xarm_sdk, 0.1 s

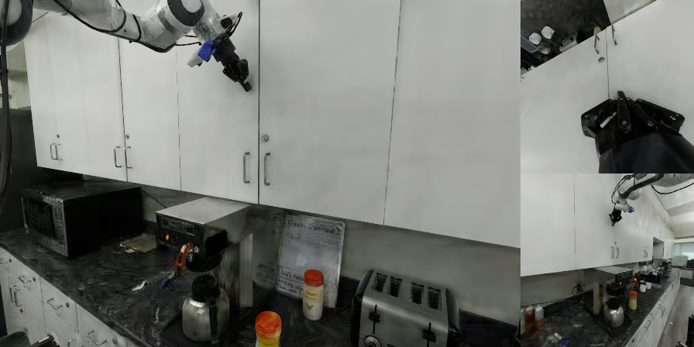R 754 16 853, 64 -16 -75, 28 96 3, 0. Camera 111 -585 688, 76 64 -14, 64 -76 1
arm.set_servo_cartesian([754.2, 16.4, 852.8, 177.4, 41.4, 161.9])
arm.set_gripper_position(0)

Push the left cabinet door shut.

arm.set_servo_cartesian([759.1, 26.4, 852.9, 179.8, 40.8, 166.1])
